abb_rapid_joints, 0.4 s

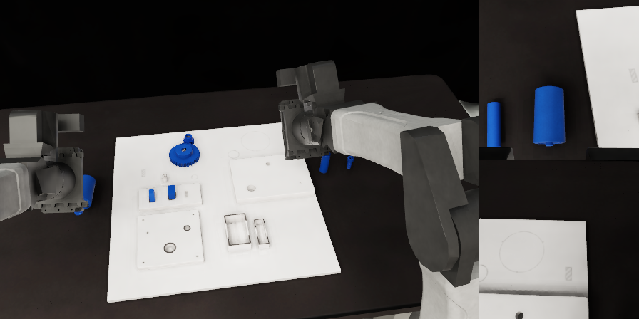R joints 6 108 76 -11 3 4, 486 -202 81, 73 2 -68, 3 -100 0, 25. L joints -6 102 66 -12 0 0, 438 201 63, 67 -8 -74, -12 -99 0, 10. Camera -121 10 706, 69 -12 -71, -16 -99 0
T_ROB_R: MoveAbsJ [6.5,108.0,75.7,-10.7,3.4,3.6], vmax, fine, tool0;
T_ROB_R: g_MoveTo 25.4;
T_ROB_L: MoveAbsJ [-6.5,101.8,66.2,-11.9,0.2,0.2], vmax, fine, tool0;
T_ROB_L: g_MoveTo 10.1;

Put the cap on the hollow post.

T_ROB_R: MoveAbsJ [-5.5,104.4,76.5,-21.0,-0.1,0.6], vmax, fine, tool0;
T_ROB_R: g_MoveTo 26.3;
T_ROB_L: MoveAbsJ [-17.8,101.2,63.2,1.3,0.0,-0.3], vmax, fine, tool0;
T_ROB_L: g_MoveTo 0.0;
